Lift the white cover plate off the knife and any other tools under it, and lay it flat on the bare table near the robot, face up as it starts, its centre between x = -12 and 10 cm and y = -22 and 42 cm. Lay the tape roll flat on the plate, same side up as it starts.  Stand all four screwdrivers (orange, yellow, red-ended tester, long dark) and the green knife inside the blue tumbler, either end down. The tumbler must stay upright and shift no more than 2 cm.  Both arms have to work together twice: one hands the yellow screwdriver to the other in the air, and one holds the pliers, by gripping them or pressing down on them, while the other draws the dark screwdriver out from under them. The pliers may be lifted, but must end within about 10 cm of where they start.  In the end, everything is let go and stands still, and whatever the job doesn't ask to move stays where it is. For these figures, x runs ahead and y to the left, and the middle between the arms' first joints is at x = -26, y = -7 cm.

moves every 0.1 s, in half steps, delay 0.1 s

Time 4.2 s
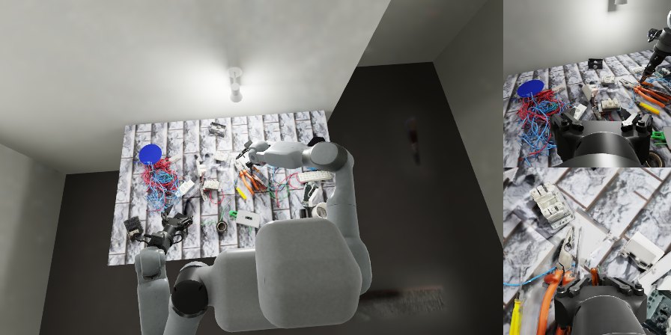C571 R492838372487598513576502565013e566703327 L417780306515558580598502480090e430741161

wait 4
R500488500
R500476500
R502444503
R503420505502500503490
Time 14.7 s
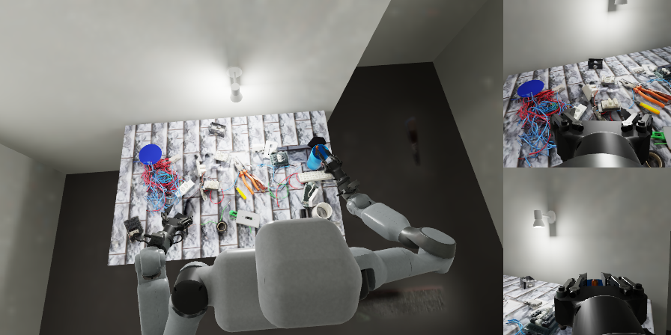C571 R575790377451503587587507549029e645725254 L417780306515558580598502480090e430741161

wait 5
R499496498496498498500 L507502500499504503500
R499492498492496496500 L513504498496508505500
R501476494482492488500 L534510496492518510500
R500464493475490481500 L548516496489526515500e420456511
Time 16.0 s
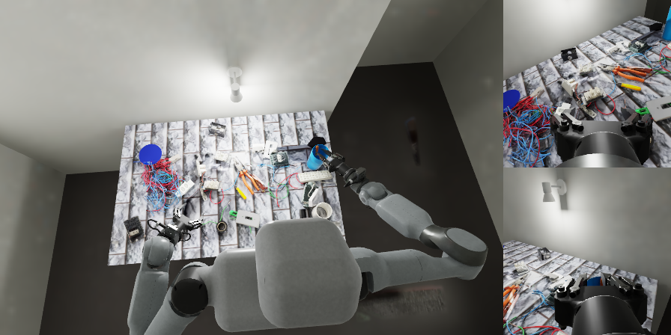C571 R572786371443541571580507560029e649702250 L433785306524571566586515451090e405729172

R485468442473466468500 L581524495482548527500e304346692
R478476433477462470500 L584534484480550528500
R479484441480466475500 L581540484481550525500
R489486473491482487500 L550524488487530516500
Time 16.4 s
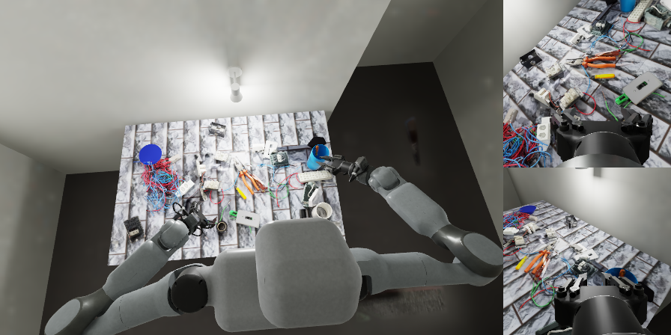C571 R569783357441567545563505577029e650693247 L451791307529583547562521424090e374705208

R487488477493484490500 L537524494487526521500
R489498476493488493500 L528516495490518517500
R487490487498492497500 L543528495486534529500e544370770
R492498484495492493500 L550538495483544536500e594386784
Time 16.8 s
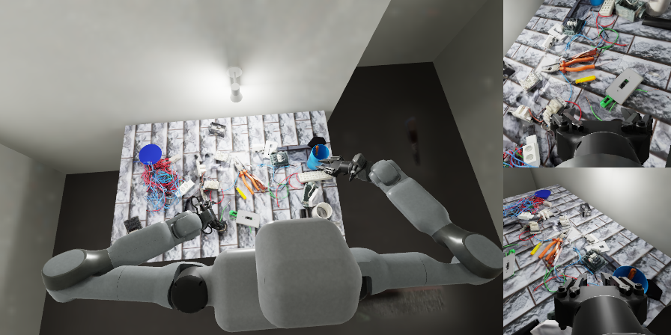C571 R567782352442573535556505583029e650693247 L462795306529589535546519413090e372693244

R492496488497494495500 L573548494483548531500
R494494499 L583550497482548527500
R497498499 L583558497482546527500e693470688
L582562502484544526500e713480653
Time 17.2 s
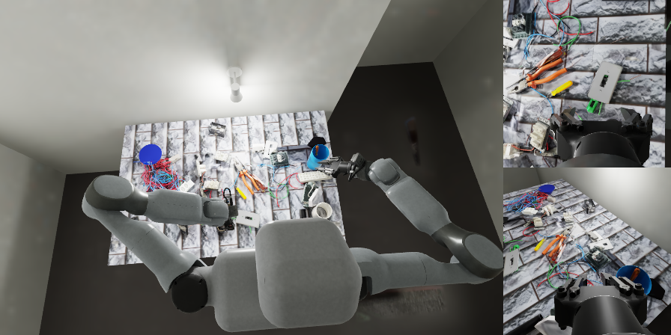C571 R566782351443575532554505584029e650694247 L478805303516598514511513401090e398678292

L569558502486538522494
L558552507491530518494
L538538506493520512495e618500538
L525526505497512507500e591488520
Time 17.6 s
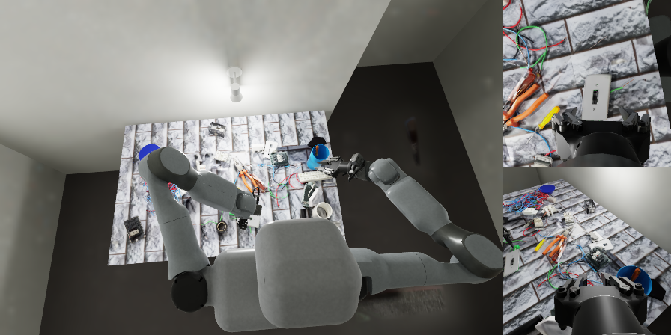C571 R566782351442575532553505584029e650694247 L493817302504600502484502401085e432677313

L503512508499504506500
L501504504
L498500504
hold
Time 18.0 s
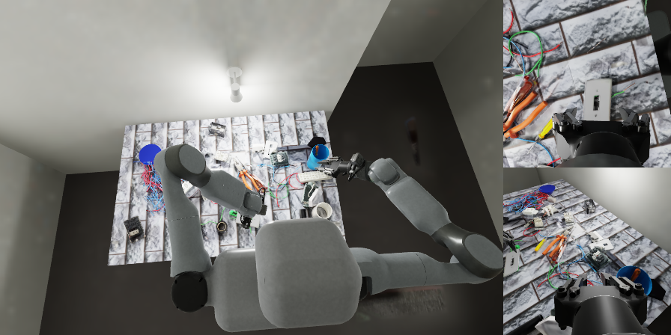C571 R566782351442575532553505584029e650694247 L495819303501600501481501402084e442676316

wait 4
L499504498506502498500
L499508498511502498500
L497520485519504496500e514522507
L493528483528506495500e521542513
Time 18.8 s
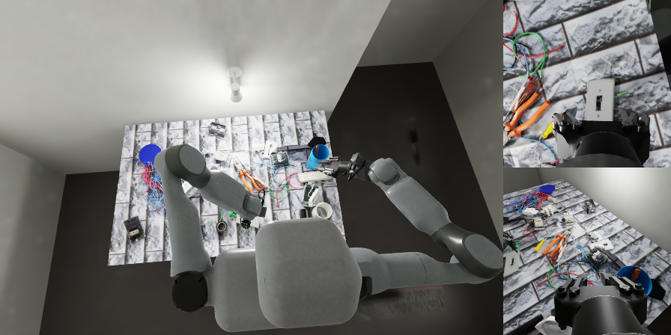C571 R566782351442575532553505584029e650694247 L495820304503600508480509402084e442678316

L492538474524508496500
L495544479521508495500
L499540488511504498500
L499534491
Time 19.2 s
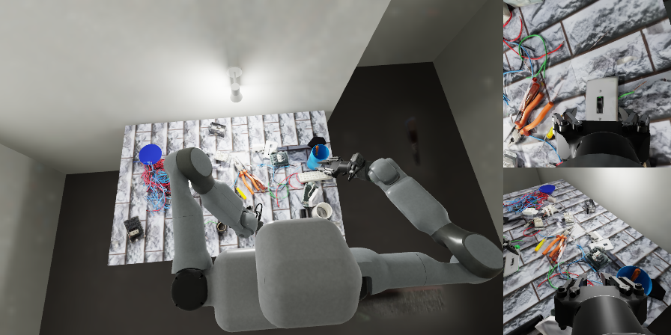C571 R566782351442575532553505584029e650694247 L494827302507596526476526407084e445688318

L502524506
L501522504
L503512501500500500466
L502504499500500500466
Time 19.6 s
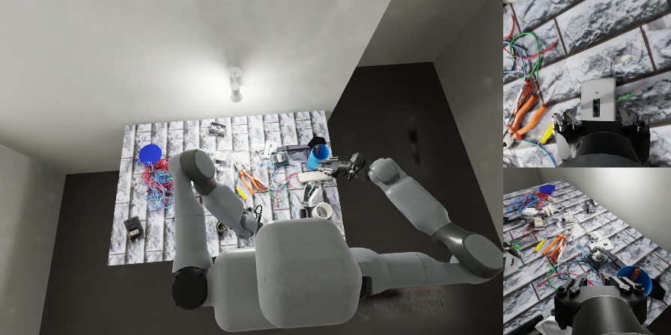C571 R566782351442575532553505584029e650694247 L494831302507596526476527407079e446693319

L502502499500500500476
L502502499500500500484
L502502499500500500484
L502500499500500500484
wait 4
L502490499
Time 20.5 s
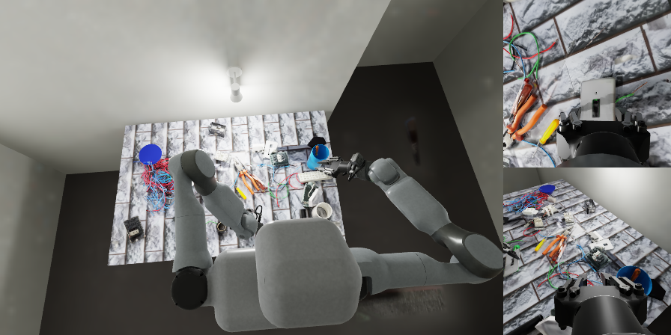C571 R566782351442575532553505584029e650694247 L494831302506596526476527407067e446693319

L500478500
L498448497500508500490
L494426492499516503490
L488436479496534505490
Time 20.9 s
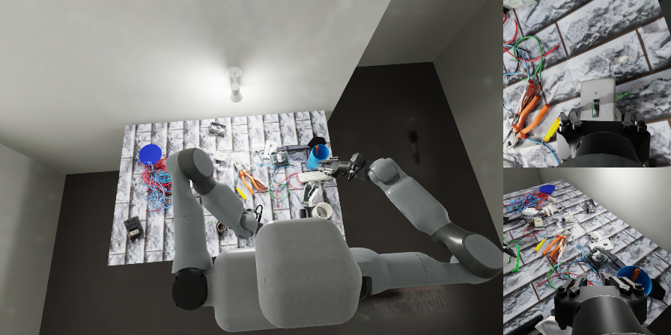C571 R566782351442575532553505584029e650694247 L494825301507597525473526407067e447687318

L486458469493550507490
L475478464492554510490
L474488465493556512490
L472498463492556513490
